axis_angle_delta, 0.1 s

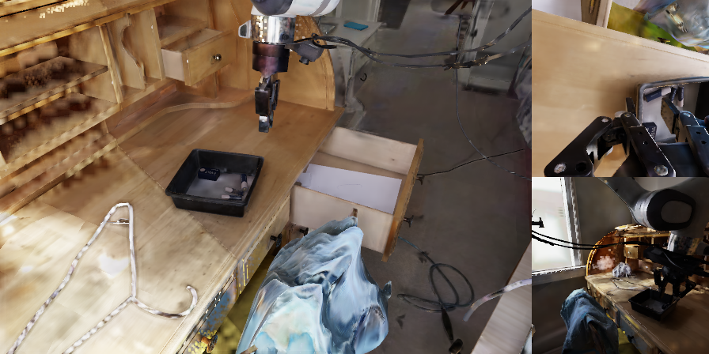R 647 86 120, -11 22 -97, -50 83 24, 34. Camera 148 613 525, 55 -58 -60, -73 -69 0

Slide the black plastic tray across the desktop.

position: 3.4 2.4 -0.7; rotation: -0.99 -0.16 -0.02 3.2; gripper: 3.5
